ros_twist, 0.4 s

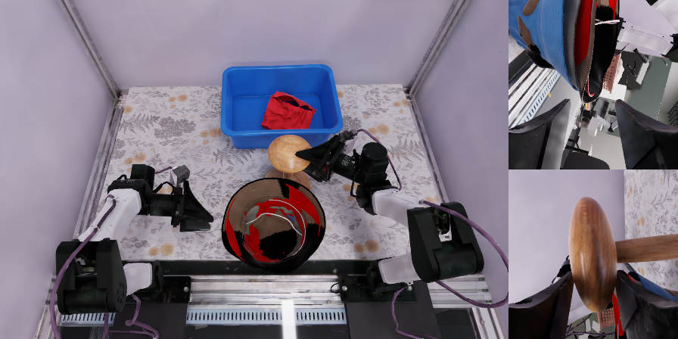R 305 -101 211, 54 84 -10, -7 -7 -100, 45. L 140 149 181, 4 -96 -26, 3 -26 96, 50. Camera -186 16 976, 51 1 -86, 0 -100 -2

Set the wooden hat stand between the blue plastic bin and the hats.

right_twist: {linear: {x: 0.002, y: -0.002, z: -0.001}, angular: {x: 0.00, y: 0.00, z: 0.00}}
right_gripper: {position: 0.000}
left_twist: {linear: {x: 0.000, y: 0.000, z: 0.000}, angular: {x: 0.00, y: 0.00, z: 0.00}}
left_gripper: {position: 0.050}
